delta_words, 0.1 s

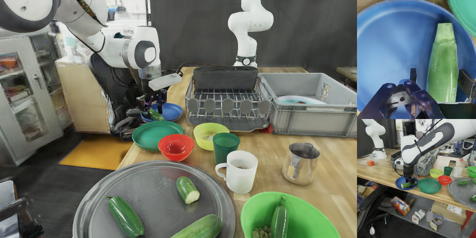R -122 386 789, 0 100 0, -72 0 -70, 61. Camera 408, -2 46 89, 100 5 0

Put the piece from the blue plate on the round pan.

R left 2 near 1 tipaway 0 close 1
